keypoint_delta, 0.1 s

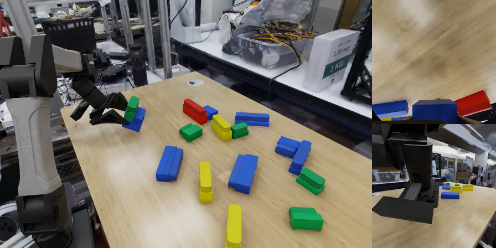R -221 420 695, 52 85 6, 11 -13 98, 60. Camera 514, -3 55 83, 100 5 0

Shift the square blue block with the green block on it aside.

R475524505522483536506499456
